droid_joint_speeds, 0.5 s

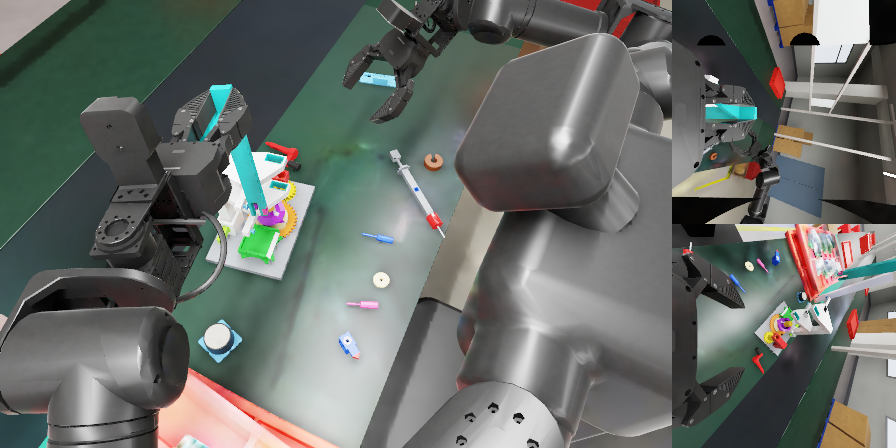R joints 33 -60 -38 -129 -37 45 54, 400 -316 190, 40 58 -71, 83 -56 0, 107. L joints -77 69 -56 -128 102 31 -6, 428 10 473, 38 -90 -22, -90 -41 13, 26. Camera 101 321 886, 25 -46 -85, -88 -47 0

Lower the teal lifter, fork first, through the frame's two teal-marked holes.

[0.00, 0.00, 0.00, 0.00, 0.00, 0.00, 0.00, 0.00, 0.27, -0.40, -0.01, 0.17, -0.53, -0.31, -0.19, 1.00]
